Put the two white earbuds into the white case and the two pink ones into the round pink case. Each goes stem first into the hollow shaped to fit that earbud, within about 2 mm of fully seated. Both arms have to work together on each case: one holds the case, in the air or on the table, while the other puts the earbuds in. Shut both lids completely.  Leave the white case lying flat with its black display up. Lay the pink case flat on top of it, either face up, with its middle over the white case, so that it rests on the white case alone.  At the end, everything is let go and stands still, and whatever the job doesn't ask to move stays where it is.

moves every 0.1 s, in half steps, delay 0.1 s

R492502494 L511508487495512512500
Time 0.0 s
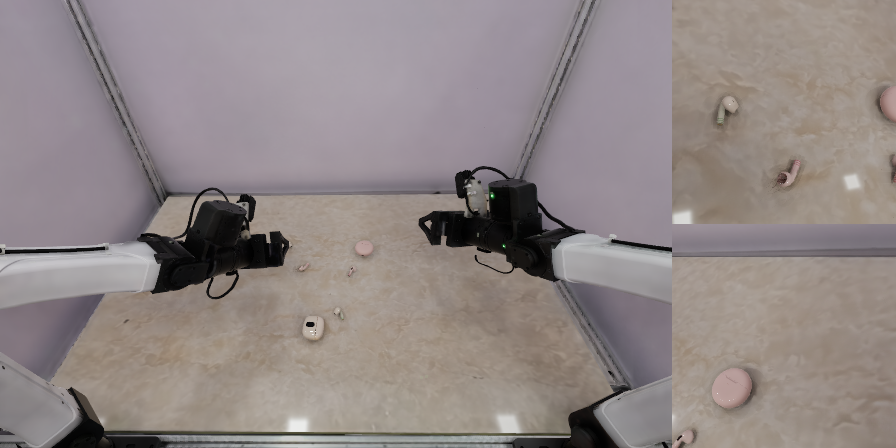C541 R555623388459546579591526533089 L461631380530558576595475481089

R485506490501500502500 L522516475490524522500
R479508485501500504500 L531522464486534531500
R474508480504498505500 L543518461485542535500
R473500485507500509500 L547510460488548537479
R474490489509502510500 L546510458488550537479
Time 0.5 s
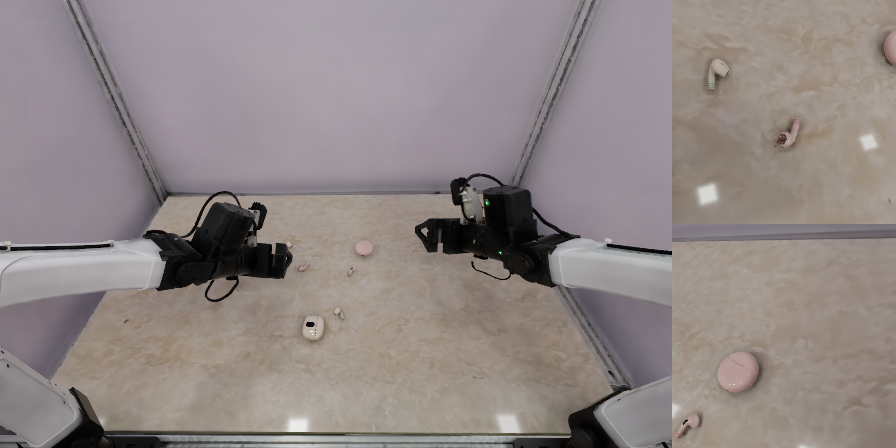C541 R552628385457548576590527534089 L464636375531568566594488469083

R472484489512502511500 L539512456486550537485
R472482489512502511500 L537514456484550538500
R474484489512502511500 L535514455484550538500
R474482489512504513500 L533514455484552538500
R474480489512504513500 L528514453484552538500
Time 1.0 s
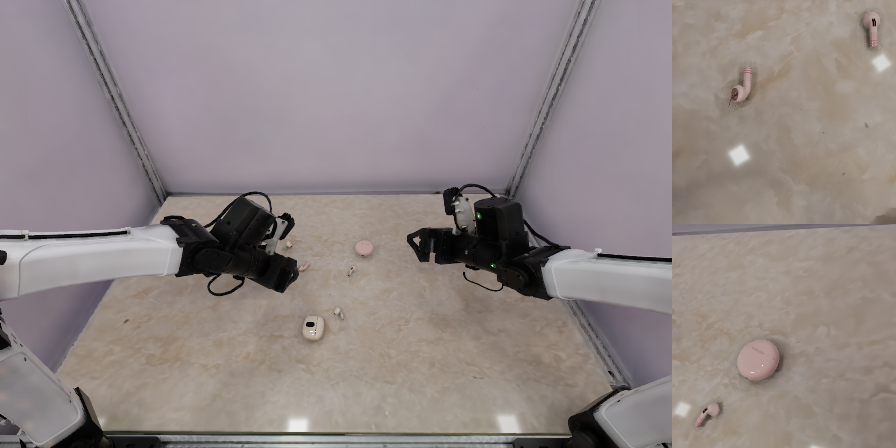C541 R548630382455546576589530534089 L470640368530581550584503445068

R474480489512504513500 L524514454482552538500
R474478489511504516500 L523514456482552538500
R474480489511504516500 L521514457482552538500
R474482489511502516500 L520516455482552538500
R474482489511502516500 L518518453480552539500
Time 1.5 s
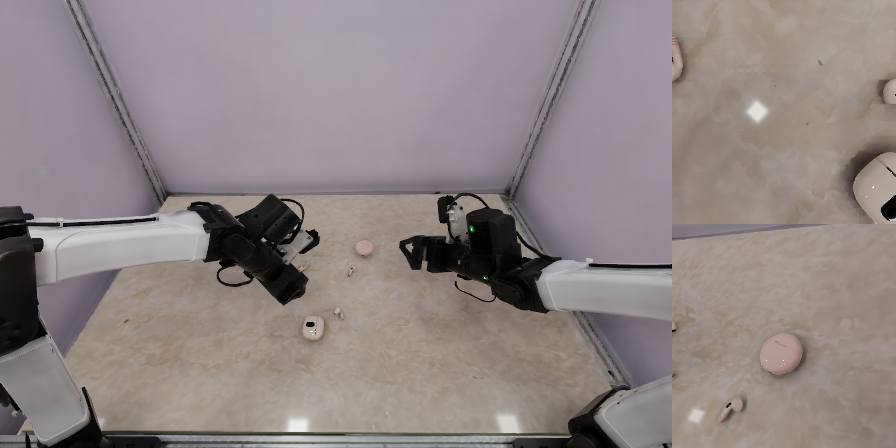C541 R543631378453544576587534535089 L474643363524590535566512426068

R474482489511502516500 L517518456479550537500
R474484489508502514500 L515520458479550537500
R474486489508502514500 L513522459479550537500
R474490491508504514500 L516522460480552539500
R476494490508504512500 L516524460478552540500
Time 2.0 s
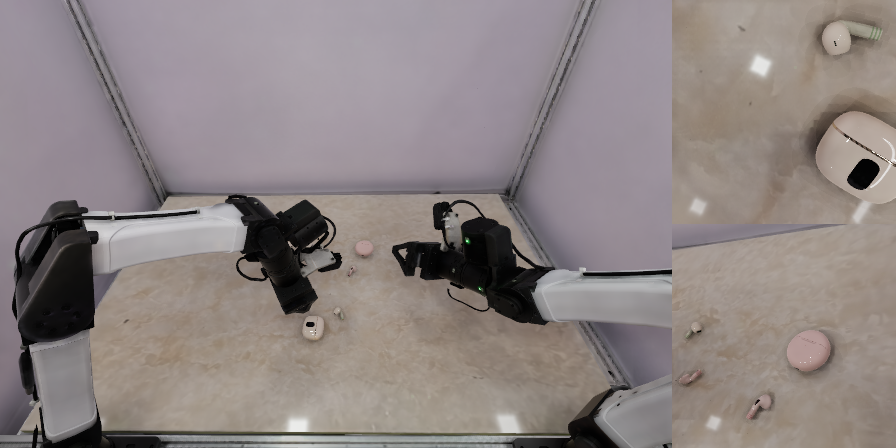C541 R539632375449539577585538537089 L478648358511597521541515410068

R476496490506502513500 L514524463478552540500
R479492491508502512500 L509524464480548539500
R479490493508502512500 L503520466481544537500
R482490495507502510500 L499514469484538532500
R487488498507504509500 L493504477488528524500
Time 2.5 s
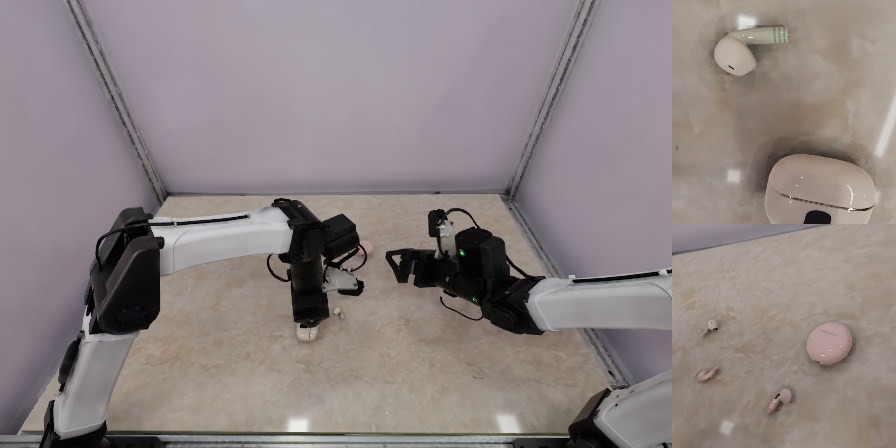C541 R535633372447537576583542537089 L484654353497600509514509401068

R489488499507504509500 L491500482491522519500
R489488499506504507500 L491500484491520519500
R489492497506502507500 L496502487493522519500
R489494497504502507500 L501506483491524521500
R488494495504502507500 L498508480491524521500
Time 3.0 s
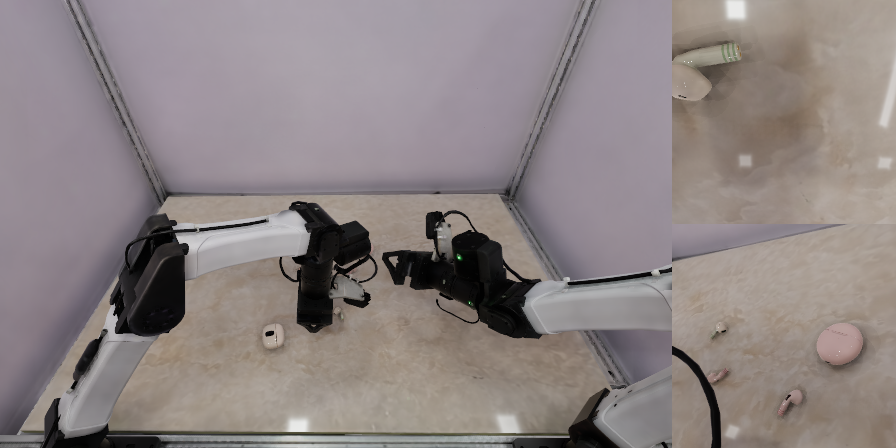C541 R533633372446535577582543538089 L485656352489599505502505400068

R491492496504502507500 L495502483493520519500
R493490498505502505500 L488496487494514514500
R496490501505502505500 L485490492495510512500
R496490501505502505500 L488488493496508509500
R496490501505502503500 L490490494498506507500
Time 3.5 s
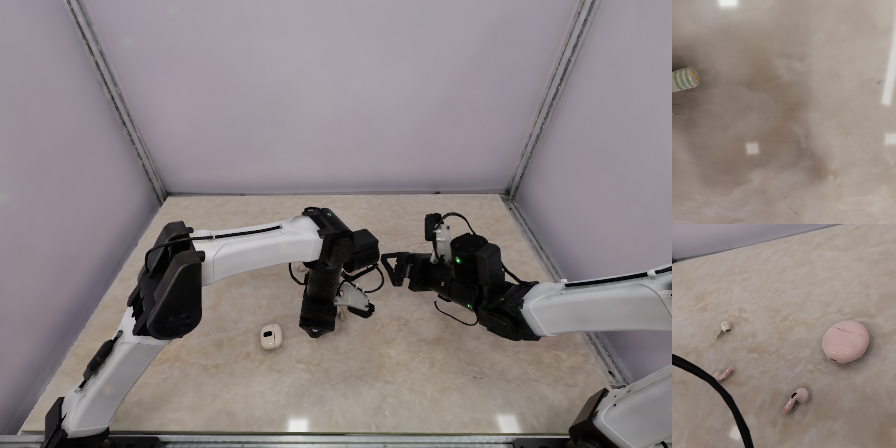C541 R532633371446534577581544538089 L486658350484599503494502400068

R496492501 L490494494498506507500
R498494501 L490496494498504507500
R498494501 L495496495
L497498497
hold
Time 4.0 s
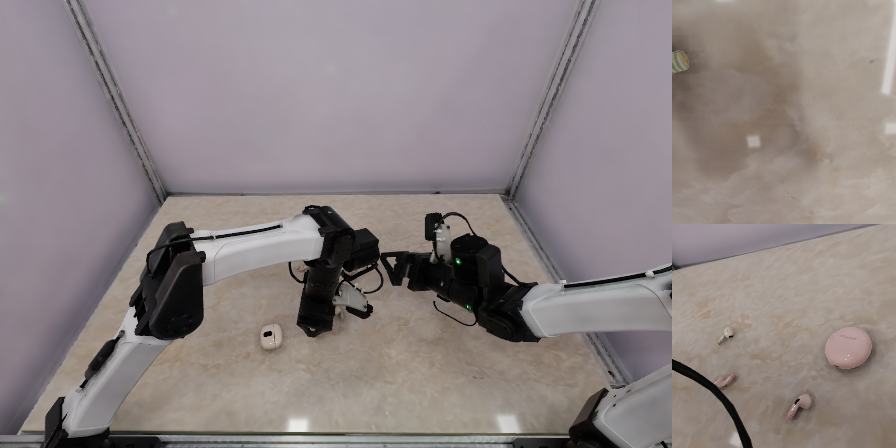C541 R532633371446532578581544538089 L485657350481598502492501400068

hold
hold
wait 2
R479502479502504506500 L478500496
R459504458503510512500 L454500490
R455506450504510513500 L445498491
